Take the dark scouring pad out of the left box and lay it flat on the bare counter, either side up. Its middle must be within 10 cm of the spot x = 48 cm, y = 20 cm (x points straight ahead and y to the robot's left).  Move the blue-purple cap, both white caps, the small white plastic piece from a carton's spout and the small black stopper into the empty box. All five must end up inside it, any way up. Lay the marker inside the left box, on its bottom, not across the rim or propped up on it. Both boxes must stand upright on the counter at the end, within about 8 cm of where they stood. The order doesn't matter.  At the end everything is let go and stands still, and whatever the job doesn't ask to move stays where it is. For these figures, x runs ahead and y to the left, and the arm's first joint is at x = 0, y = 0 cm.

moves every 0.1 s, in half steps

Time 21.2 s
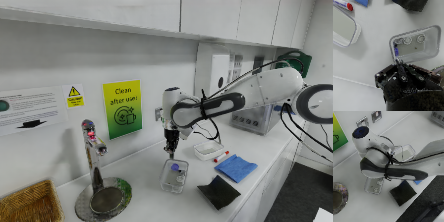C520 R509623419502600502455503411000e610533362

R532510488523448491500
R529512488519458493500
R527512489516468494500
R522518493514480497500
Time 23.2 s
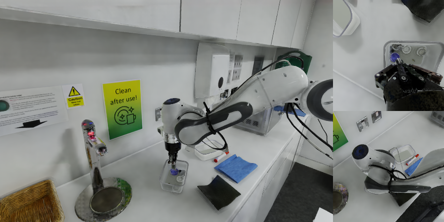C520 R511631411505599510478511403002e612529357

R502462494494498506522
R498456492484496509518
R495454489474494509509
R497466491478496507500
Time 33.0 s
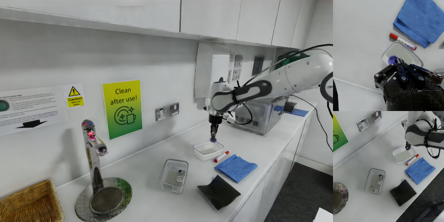C520 R570621459500600500463500407004e635521364

R497498498
hold
hold
hold
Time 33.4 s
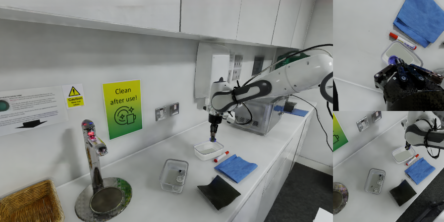C520 R570621459500600500463500407004e635521364

hold
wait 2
R506526499
R506548499
R507562500
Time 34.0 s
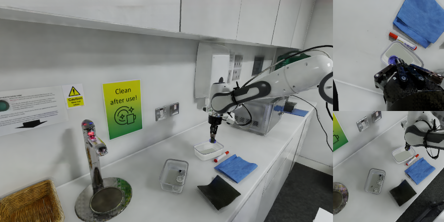C520 R570623459500600499463499407004e635522365

R506556502
R509550501
R511540502
R512532503
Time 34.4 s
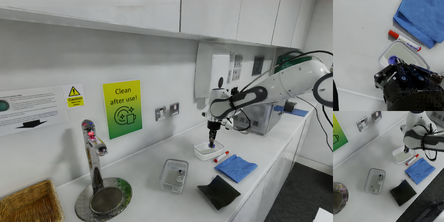C520 R569631459499600497463497407004e634524368

R513528502
R515526503505500496495
R515518503505500496495
R514518504505500496495
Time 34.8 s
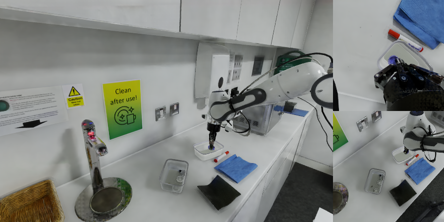C520 R569634458498600497463496407004e634525369

R514520504505500496495
R514522504505500496495
R514520504508500496495
R514514504508498496495
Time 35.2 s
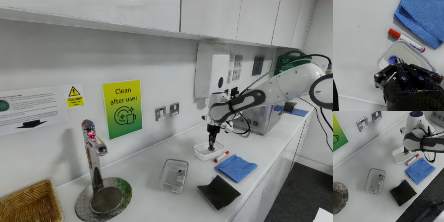C520 R569636459498600497463496407004e634526370

R515510503508498496495
R515506503506498494495
R515504503506498494495
R515504503506498494517
